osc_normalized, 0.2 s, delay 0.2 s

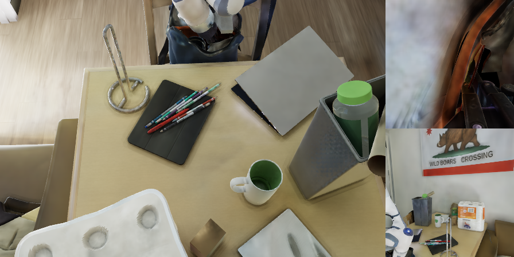R 389 86 -59, -22 36 -91, 97 16 -17, 7. Camera 1281 112 974, -45 -6 -89, -14 99 0

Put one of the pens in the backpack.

[0.000, 0.000, 0.000, 0.000, 0.000, 0.000, 1.00]
